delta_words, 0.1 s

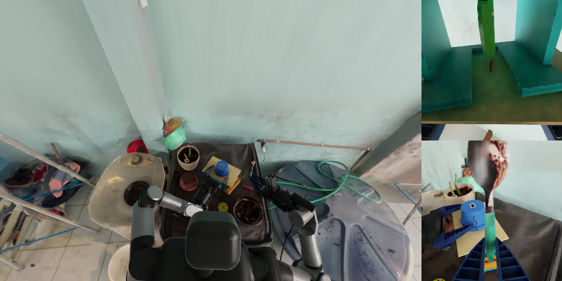R 240 824 459, -60 24 76, 79 0 62, 13. L 70 900 549, 53 -19 83, -84 -2 54, 101. Camera 1063, 1 75 66, 100 -1 0

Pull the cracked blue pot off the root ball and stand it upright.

R right 0 tipaway 0 close 13 L right 4 away 5 tipaway 0 open 1
